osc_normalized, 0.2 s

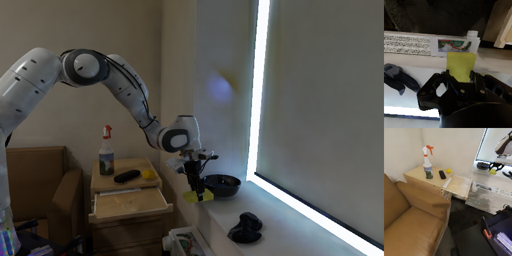R 593 -366 99, 11 -13 -99, 68 74 -2, 61. Camera -345 -807 554, 88 45 -16, 46 -89 3

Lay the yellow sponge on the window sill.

[0.025, -0.154, 0.004, -0.007, -0.003, -0.012, 0.53]
